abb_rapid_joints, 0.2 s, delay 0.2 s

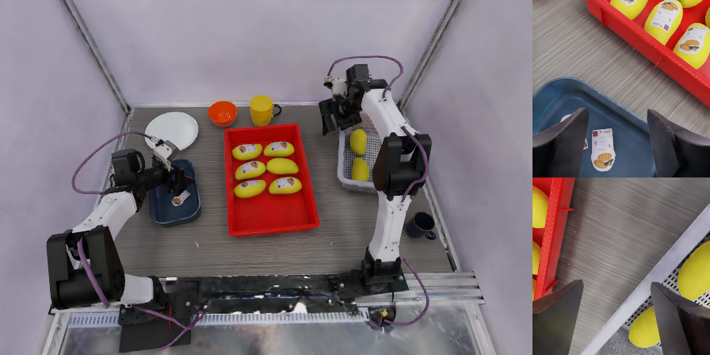R joints -2 120 110 -54 -14 -16, 481 -284 147, 43 24 -87, 33 -94 -10, 66. L joints 3 81 43 2 46 27, 359 215 139, 59 -69 -42, -75 -66 3, 58. Camera -162 21 923, 52 -6 -85, -11 -99 0
T_ROB_R: MoveAbsJ [-2.0,120.0,110.4,-54.1,-14.5,-15.6], vmax, fine, tool0;
T_ROB_R: g_MoveTo 66.4;
T_ROB_L: MoveAbsJ [3.4,81.3,42.9,1.6,46.0,26.9], vmax, fine, tool0;
T_ROB_L: g_MoveTo 57.7;

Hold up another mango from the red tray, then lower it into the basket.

T_ROB_R: MoveAbsJ [7.3,117.2,104.4,-49.4,-31.2,-37.1], vmax, fine, tool0;
T_ROB_R: g_MoveTo 66.9;
T_ROB_L: MoveAbsJ [4.0,79.7,42.5,2.1,49.9,27.9], vmax, fine, tool0;
T_ROB_L: g_MoveTo 58.1;
